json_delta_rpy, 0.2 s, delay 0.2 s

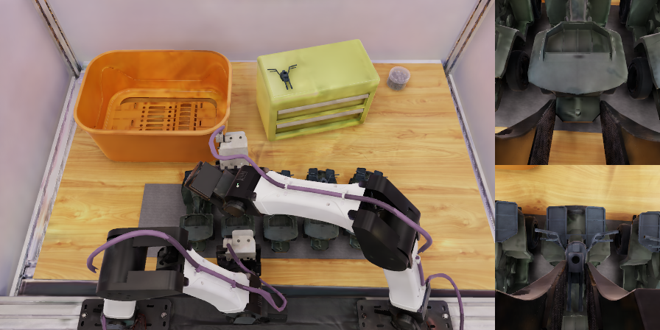R 270 63 109, 73 2 -68, 5 -100 2, 16. L 150 56 41, 96 5 -28, 5 -100 0, 42. Camera -183 21 969, 51 2 -86, 1 -100 -1

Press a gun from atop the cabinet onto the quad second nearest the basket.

{"right": {"rotation": {"roll": 0.0, "pitch": 0.0, "yaw": -0.3}, "grip": 0.61}, "left": {"grip": 0.34}}
